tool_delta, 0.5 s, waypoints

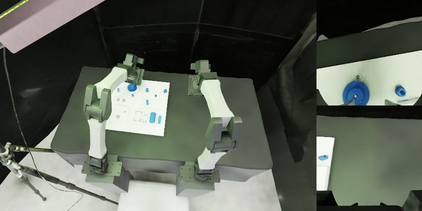R 204 780 538, 2 87 50, 100 1 -6, 40. L -137 863 678, 15 83 53, 95 1 -30, 53. Camera 932, 1 86 52, 100 -1 0

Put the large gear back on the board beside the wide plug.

R500500500500500499499 L505476499497507503499
